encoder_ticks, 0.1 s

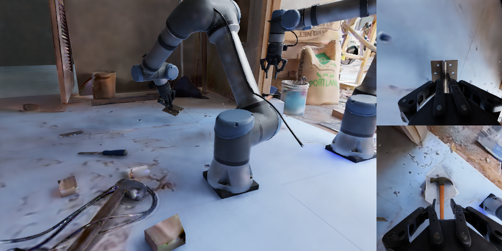R joints -60 -81 -107 -81 90 85, 428 -199 273, 0 0 -100, -82 -57 0, 41. L joints -71 -121 -94 -48 67 -7, 705 291 82, 23 -34 -91, 36 -84 40, 12. Camera -551 666 447, 87 -34 -35, -36 -93 0
1370,1129,825,1121,3072,3013,41,1239,671,973,1503,2812,1966,12

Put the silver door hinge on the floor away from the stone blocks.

1370,1129,825,1121,3072,3013,42,1170,592,1015,1572,2689,1900,0
